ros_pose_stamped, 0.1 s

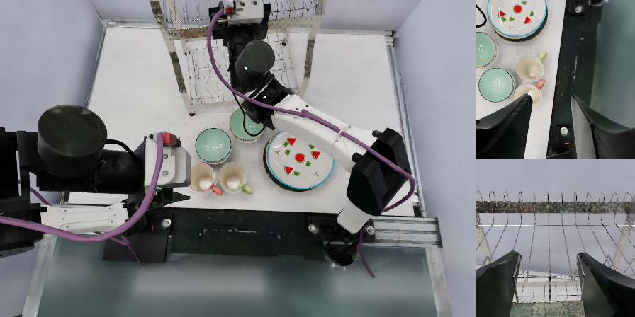R 446 21 393, 96 12 27, 13 -99 0, 60. L 48 93 400, 9 -80 -59, -99 -12 1, 44. Camera -38 -2 827, 30 1 -95, 4 -100 0
right_pose: {position: {x: 0.4456, y: 0.0206, z: 0.3933}, orientation: {x: -0.605, y: -0.037, z: -0.794, w: 0.051}}
right_gripper: {position: 0.0603}
left_pose: {position: {x: 0.0484, y: 0.0934, z: 0.3996}, orientation: {x: 0.668, y: -0.591, z: 0.337, w: 0.302}}
left_gripper: {position: 0.0443}

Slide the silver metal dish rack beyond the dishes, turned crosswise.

right_pose: {position: {x: 0.4445, y: 0.0048, z: 0.3965}, orientation: {x: -0.606, y: -0.018, z: -0.794, w: 0.041}}
right_gripper: {position: 0.0197}
left_pose: {position: {x: 0.0500, y: 0.0994, z: 0.3716}, orientation: {x: 0.688, y: -0.584, z: 0.320, w: 0.287}}
